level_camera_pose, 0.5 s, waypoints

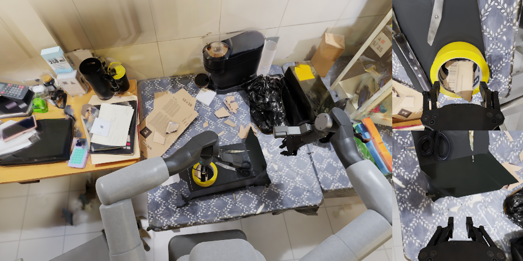R 349 1055 416, -37 93 0, -2 0 100, 22. L 12 1069 333, -4 100 0, -7 0 -100, 70. Camera 1250, -2 90 44, 100 2 0
R587764354463593500498500600022 L503767333496600500493500400070

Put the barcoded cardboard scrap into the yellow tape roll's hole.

R587764354463593499498500600022 L486754333527596501502500400072
